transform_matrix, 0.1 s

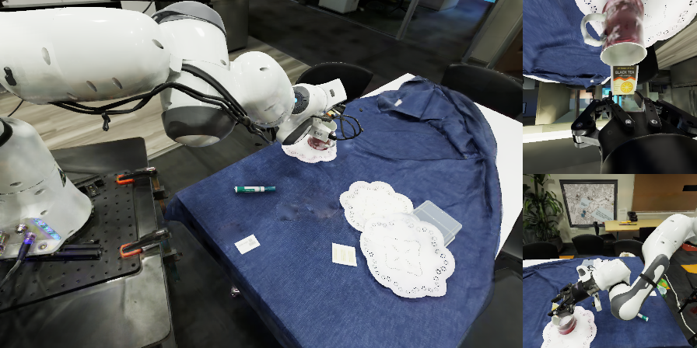R 837 215 172, 75 49 -44, -55 84 0, 54. Camera 249 -473 677, 31 62 -72, 93 -37 9
matrix: -0.370 -0.548 0.750 0.837 -0.240 0.837 0.492 0.215 -0.897 0.002 -0.442 0.172; gripper: 0.054

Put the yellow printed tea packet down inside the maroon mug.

matrix: -0.373 -0.547 0.750 0.840 -0.239 0.837 0.492 0.215 -0.897 0.004 -0.443 0.154; gripper: 0.014
